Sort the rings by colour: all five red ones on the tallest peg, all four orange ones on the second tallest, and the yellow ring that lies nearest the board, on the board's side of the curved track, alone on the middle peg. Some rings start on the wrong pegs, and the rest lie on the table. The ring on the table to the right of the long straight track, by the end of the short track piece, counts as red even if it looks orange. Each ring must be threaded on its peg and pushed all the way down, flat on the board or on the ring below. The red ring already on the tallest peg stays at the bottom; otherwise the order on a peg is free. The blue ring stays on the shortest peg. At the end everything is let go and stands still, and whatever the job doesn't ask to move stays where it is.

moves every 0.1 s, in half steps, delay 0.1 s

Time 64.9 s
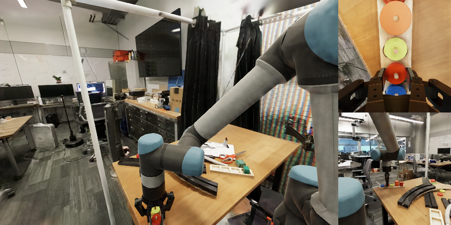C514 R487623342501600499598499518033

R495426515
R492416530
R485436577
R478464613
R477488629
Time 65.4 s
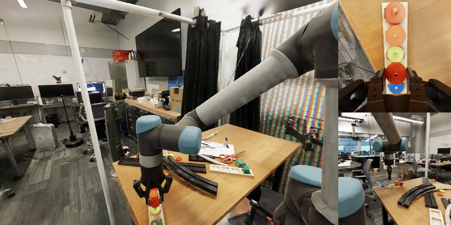C514 R486610350501600499598499518033

R479494617
R486502582
R489504555
R495506527
R495506517
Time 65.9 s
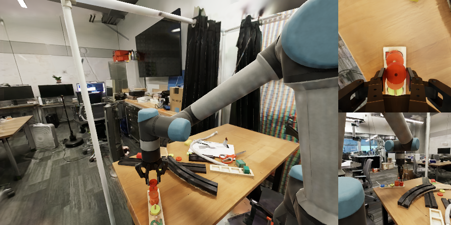C514 R482610370501600499598499518033

R498504509
R499500504
R498498502
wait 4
R498502502
R500504500
R500508500
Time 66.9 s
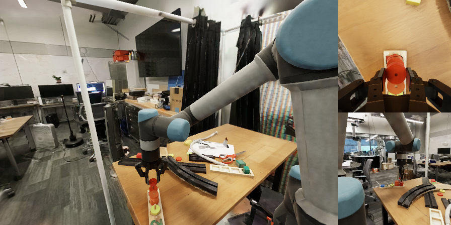C514 R482611372501600499598500518033

R500510500
R500514500
R502514498
R504510497
R504506497
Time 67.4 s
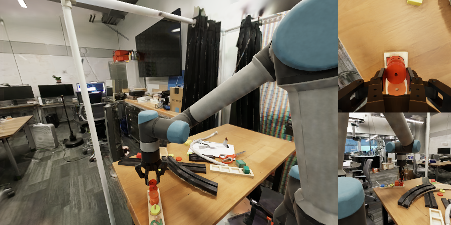C514 R482612372500600500598500518033

R504504497
R502504498
R502504500
hold
hold
hold
